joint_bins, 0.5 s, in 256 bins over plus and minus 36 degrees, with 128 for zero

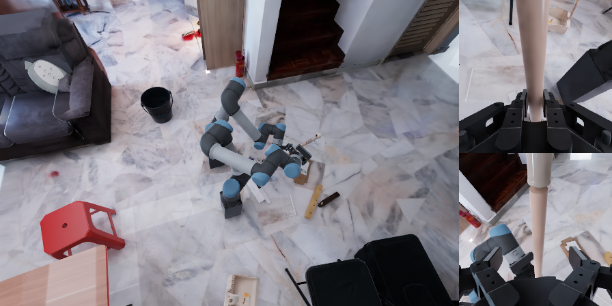R joints -233 -117 100 -57 -36 -86, 413 -244 793, 55 62 -57, 54 -78 -33, 85. L joints -221 -73 120 -149 -135 53, 371 -126 434, -36 -62 -70, -93 24 26, 18. Camera -175 -786 1945, 15 48 -86, 96 -29 0

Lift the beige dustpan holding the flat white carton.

127 128 128 125 127 130 255 128 128 128 128 128 128 0
